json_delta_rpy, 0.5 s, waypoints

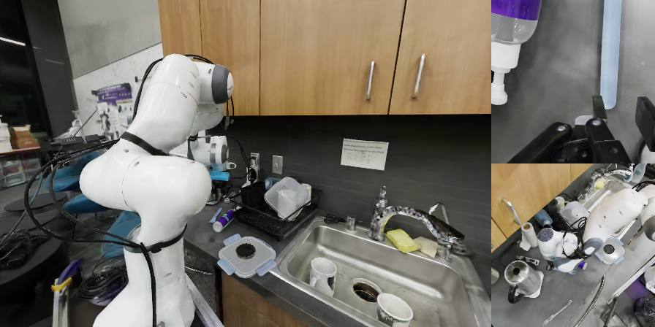R 454 428 200, -1 2 -100, -59 81 3, 30. Camera -97 -399 638, 65 72 -24, 74 -67 -1

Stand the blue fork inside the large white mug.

{"arm": {"position": {"x": -1.3, "y": 4.4, "z": -61.3}, "rotation": {"roll": -1.4, "pitch": -0.8, "yaw": 1.8}, "grip": 0.34}}
